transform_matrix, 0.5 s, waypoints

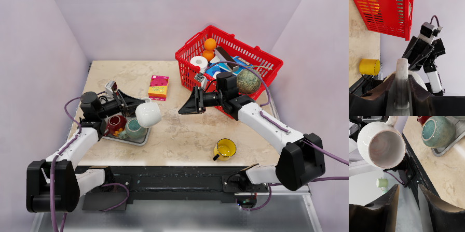R 250 -23 247, 9 95 -31, 39 -32 -86, 30. L 283 142 251, 52 -85 -10, 8 -6 99, 18. Camera -108 11 855, 48 0 -88, 0 -100 0
right matrix: 0.916 0.390 0.092 0.250 0.040 -0.317 0.948 -0.023 0.399 -0.864 -0.306 0.247; gripper: 0.030
left matrix: 0.849 0.081 0.522 0.283 0.527 -0.063 -0.847 0.142 -0.036 0.995 -0.096 0.251; gripper: 0.018

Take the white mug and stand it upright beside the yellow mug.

right matrix: 0.927 0.371 0.053 0.248 0.043 -0.245 0.969 -0.013 0.372 -0.896 -0.243 0.254
left matrix: 0.899 0.029 0.437 0.275 0.437 -0.005 -0.899 0.115 -0.024 1.000 -0.017 0.271; gripper: 0.000
